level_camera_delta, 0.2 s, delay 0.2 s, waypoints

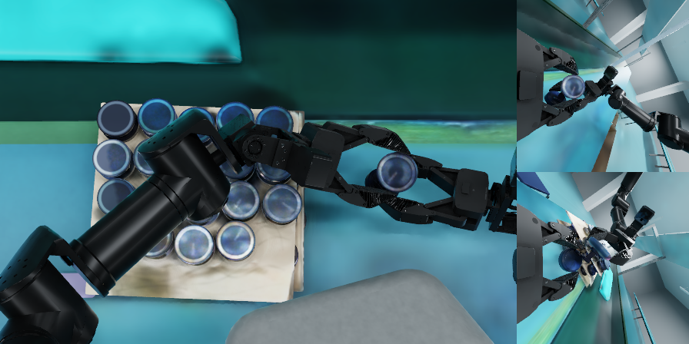R 198 1069 203, -96 14 23, 27 39 88, 58. L 212 996 203, 92 36 -13, -27 39 -88, 61. Camera 1178, 0 98 20, 100 0 0

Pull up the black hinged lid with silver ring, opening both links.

R496499500496500504459 L503497502503500495458
